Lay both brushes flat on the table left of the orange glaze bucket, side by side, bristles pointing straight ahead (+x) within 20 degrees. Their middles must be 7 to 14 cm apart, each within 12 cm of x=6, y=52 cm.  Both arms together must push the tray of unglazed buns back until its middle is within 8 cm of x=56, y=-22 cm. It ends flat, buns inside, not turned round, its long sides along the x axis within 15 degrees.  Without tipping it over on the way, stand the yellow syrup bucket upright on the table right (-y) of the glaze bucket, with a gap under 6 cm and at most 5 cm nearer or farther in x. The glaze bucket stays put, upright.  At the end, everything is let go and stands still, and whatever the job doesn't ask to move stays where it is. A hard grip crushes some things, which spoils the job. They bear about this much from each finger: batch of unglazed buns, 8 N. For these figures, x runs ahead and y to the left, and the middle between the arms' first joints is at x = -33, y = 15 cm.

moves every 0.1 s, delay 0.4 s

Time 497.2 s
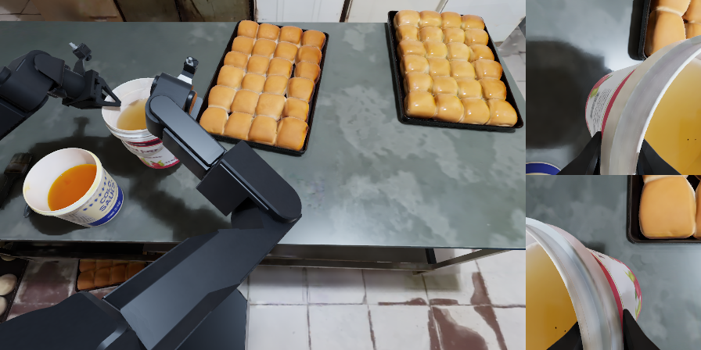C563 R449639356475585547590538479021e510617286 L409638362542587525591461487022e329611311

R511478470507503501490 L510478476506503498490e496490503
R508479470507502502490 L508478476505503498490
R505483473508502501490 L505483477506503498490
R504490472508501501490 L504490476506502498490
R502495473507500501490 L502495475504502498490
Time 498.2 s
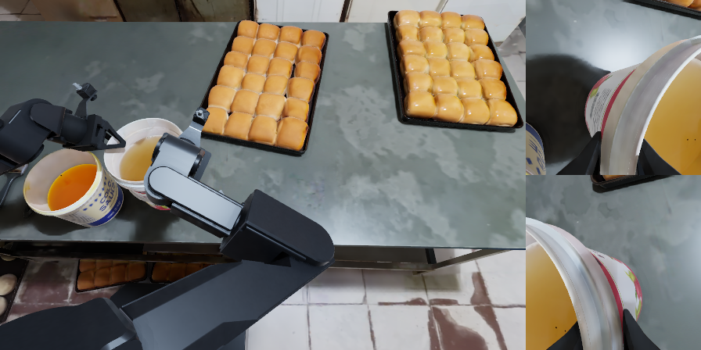C563 R455643325478584549588538473021e521622270 L415643335543587523590461481022e329617307

R499494504508501501490 L498493507506499498490
R499497503506501501490 L496497506504498498490
R498498502505500502490e491519486 L495498505503499498490
R498495505506501502490e490520486 L495495508504498498490
R497494506505502503490 L494492510504497499490
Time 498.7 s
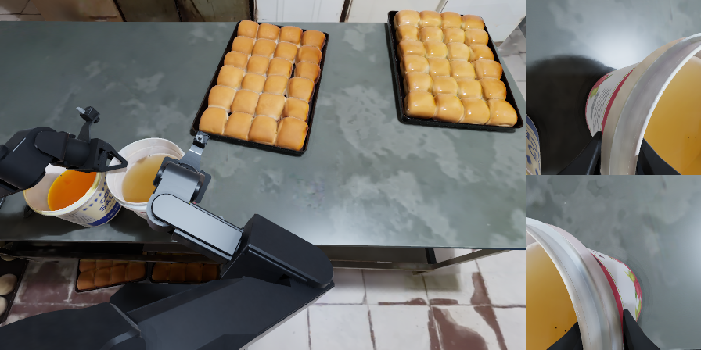C563 R454651319479584550589538474021e520629262 L415650328544586524589460479022e327624303

R497495505504501502490 L495494509503497499490
R497498504504501502490 L495497508503498499490e497507494
R497500503503501502490 L495500507502498499490e497508492
R498500502e492513492 L496498508501497498490
R498499502e493511494 L496497507501497499490
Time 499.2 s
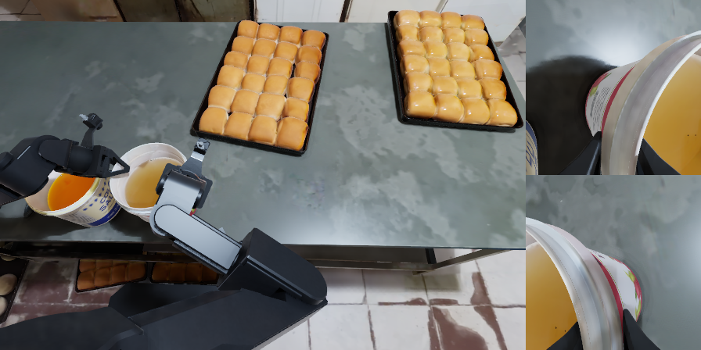C563 R454654318479583552589538476021e518635257 L415653327545586525589460477022e326627300

R499497503502502502490 L496497507
R498499501 L496497507
R498498502 L496497506
R498497503 L496497506
R498497502 L496497506
